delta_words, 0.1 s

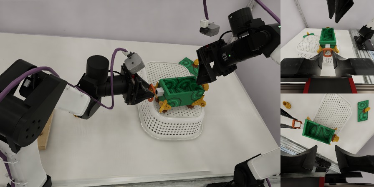R 301 485 581, -36 82 44, 77 1 63, 67. L 133 545 553, 94 0 34, 34 0 -94, 34. Camera 731, 14 71 69, 98 -19 0

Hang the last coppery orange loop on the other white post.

R right 0 close 1 L right 11 away 6 tipaway 0 close 34
